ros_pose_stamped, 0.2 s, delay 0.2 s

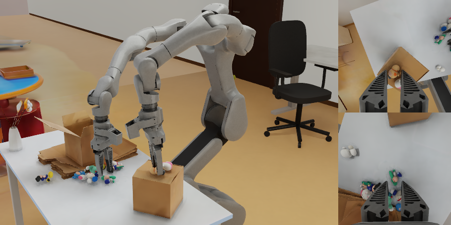R 427 -17 52, 0 1 -100, 90 44 0, 48. L 352 309 188, -9 5 -99, -24 -97 -2, 50. Base. Camera 1038 1453 897, -51 -79 -34, -84 54 0
right_pose: {position: {x: 0.4274, y: -0.0171, z: 0.0516}, orientation: {x: -0.528, y: -0.849, z: -0.003, w: 0.001}}
right_gripper: {position: 0.0479}
left_pose: {position: {x: 0.3522, y: 0.3092, z: 0.1883}, orientation: {x: -0.991, y: 0.120, z: 0.050, w: 0.017}}
left_gripper: {position: 0.0495}
base: {forward: 0.0000, left: 0.0000, turn_left: 0.000}

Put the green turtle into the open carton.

right_pose: {position: {x: 0.4285, y: -0.0176, z: 0.0244}, orientation: {x: -0.533, y: -0.846, z: -0.002, w: 0.000}}
right_gripper: {position: 0.0488}
left_pose: {position: {x: 0.3527, y: 0.3112, z: 0.1884}, orientation: {x: -0.992, y: 0.119, z: 0.049, w: 0.019}}
left_gripper: {position: 0.0509}
base: {forward: 0.0000, left: 0.0000, turn_left: 0.001}
